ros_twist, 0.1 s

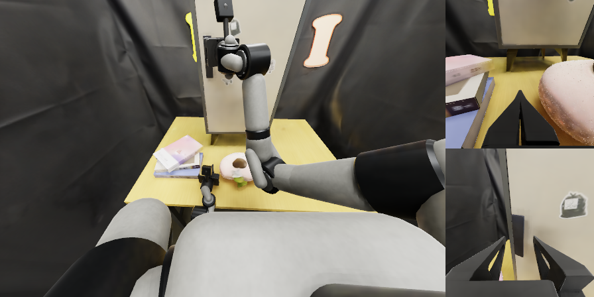R 612 95 539, 91 41 0, 41 -91 0, 52. L 473 118 58, 99 -17 0, -17 -99 0, 0. Base. Camera 63 61 597, 71 1 -70, 0 -100 -1

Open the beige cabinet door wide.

right_twist: {linear: {x: 0.080, y: 0.025, z: 0.011}, angular: {x: 0.00, y: 0.00, z: 0.00}}
right_gripper: {position: 0.054}
left_twist: {linear: {x: 0.000, y: 0.000, z: 0.000}, angular: {x: 0.00, y: 0.00, z: 0.00}}
left_gripper: {position: 0.000}
cmd_vel: {linear: {x: 0.000, y: 0.000}, angular: {z: 0.00}}
